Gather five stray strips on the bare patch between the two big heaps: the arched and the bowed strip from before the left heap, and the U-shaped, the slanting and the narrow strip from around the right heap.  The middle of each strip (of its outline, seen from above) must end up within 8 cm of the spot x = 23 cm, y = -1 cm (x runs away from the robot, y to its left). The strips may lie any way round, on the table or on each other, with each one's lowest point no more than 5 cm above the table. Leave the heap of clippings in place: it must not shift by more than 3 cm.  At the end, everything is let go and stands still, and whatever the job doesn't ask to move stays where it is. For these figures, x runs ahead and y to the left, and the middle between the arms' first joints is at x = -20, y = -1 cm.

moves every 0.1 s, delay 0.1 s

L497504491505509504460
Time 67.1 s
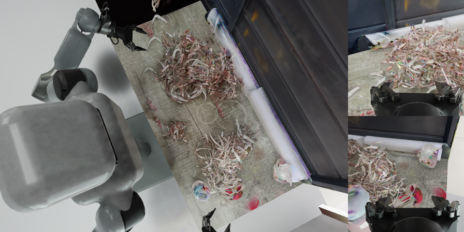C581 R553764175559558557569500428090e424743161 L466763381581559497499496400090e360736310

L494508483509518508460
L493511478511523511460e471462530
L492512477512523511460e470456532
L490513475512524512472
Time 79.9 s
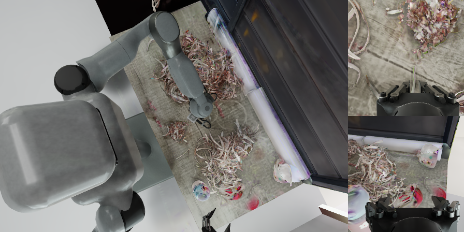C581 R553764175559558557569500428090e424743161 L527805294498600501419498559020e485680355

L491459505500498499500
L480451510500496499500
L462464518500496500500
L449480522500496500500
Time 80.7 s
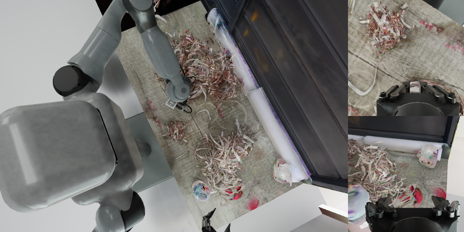C581 R553764175559558557569500428090e424743161 L500787309499600501413498550020e461667374

L449498538499495501500
L456498545500495500500
L468499553500494500500
L474500556500494500500
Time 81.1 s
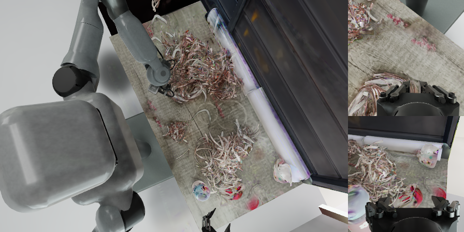C581 R553764175559558557569500428090e424743161 L481786327499600501410498544020e434665384

L481501562500494500500
L482501563500494500500
L484501565501493500500
L483501563501493500500
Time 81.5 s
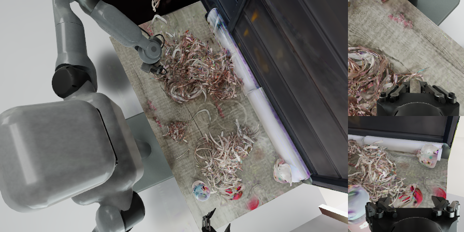C581 R553764175559558557569500428090e424743161 L473786351498600500407498538020e405668384

L484501564501493500500
L483501564500493500500
L484501565501493499500
L484502566501493499500
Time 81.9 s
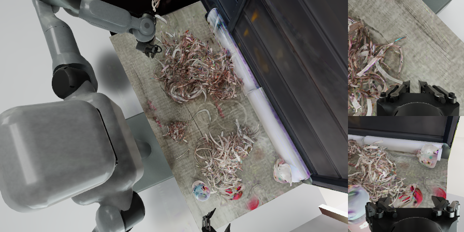C581 R553764175559558557569500428090e424743161 L466787375498600500405498530020e386674380

L485515557501493500500
L488528549501493500500
L489531527500496501500
L492527511
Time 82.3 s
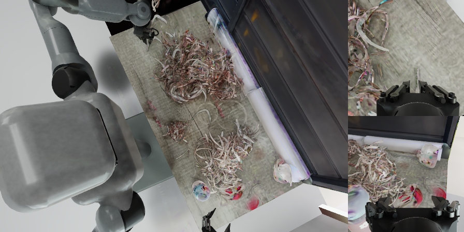C581 R553764175559558557569500428090e424743161 L462794395499600500403500523020e384676379

L497515502
L497505501
hold
hold
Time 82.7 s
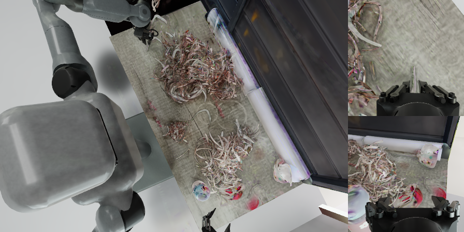C581 R553764175559558557569500428090e424743161 L461799397499600500402499522020e388674380

hold
L499502499
L499503497
L499504496
L500504495500499500500
L500504495
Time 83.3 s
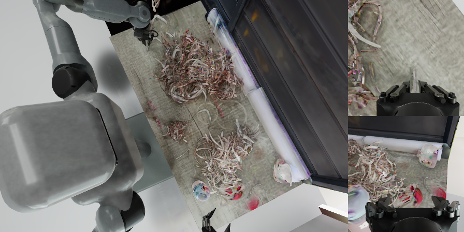C581 R553764175559558557569500428090e424743161 L460800396499600500402499521020e388674381

L500504495
L499504495500499500500
L499504495
L499504494
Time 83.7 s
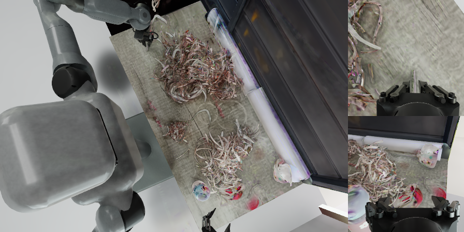C581 R553764175559558557569500428090e424743161 L460802395499600500402499519020e389673381

L500504494
L500502496500499500500
L500503498
L500505499
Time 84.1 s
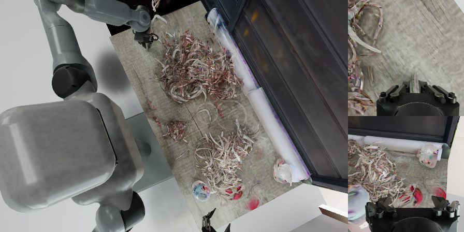C581 R553764175559558557569500428090e424743161 L460803393499600500402499518020e390673381

L500506499
L499506500
L499505500
L499504500
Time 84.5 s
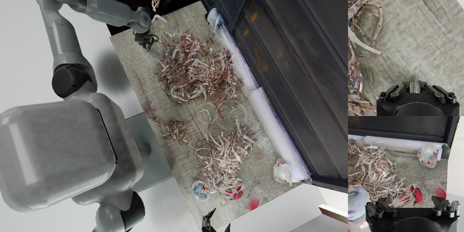C581 R553764175559558557569500428090e424743161 L460805393499600500402499518020e392672382

L500503500
L500503501
L499503501
L499503500
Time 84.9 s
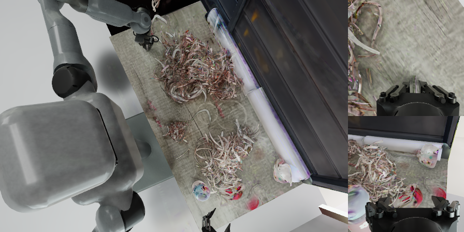C581 R553764175559558557569500428090e424743161 L460806393499600500402499518020e393672382

L499503500
L500503500
L500500500
L500500500
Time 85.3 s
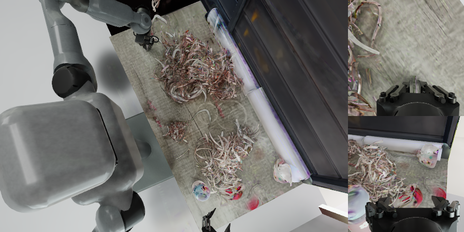C581 R553764175559558557569500428090e424743161 L460807393499600500402499518020e394672383

hold
hold
L500501500500500500480
L500502500500500500480
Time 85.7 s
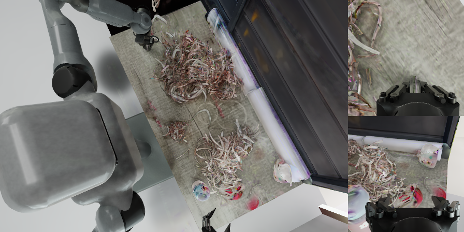C581 R553764175559558557569500428090e424743161 L461807393499600500402499518016e394672383

L500501500500500500489
L499501500500500500494
L498499500500500500494
L497497500500500500494
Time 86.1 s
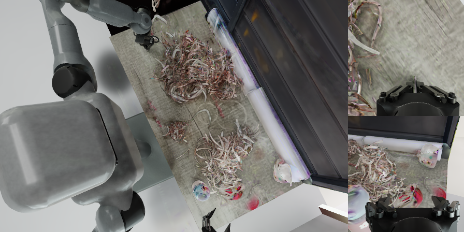C581 R553764175559558557569500428090e424743161 L461807393499600500402499518008e394672382

L493494499
L491492497
L490488496
L489484496
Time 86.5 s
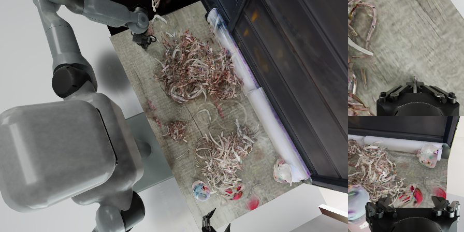C581 R553764175559558557569500428090e424743161 L456805393498600501402498518008e387674380

L494474497
L499466497
L505476499
L505491499
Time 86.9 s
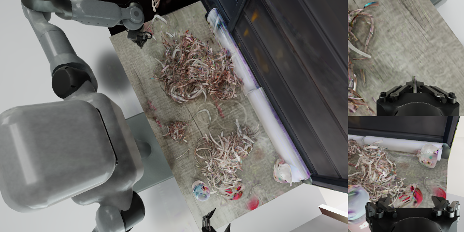C581 R553764175559558557569500428090e424743161 L453795392498600500402498518008e375680374

hold
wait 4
L494494491
L487489483500501500494
L484484466500504499494
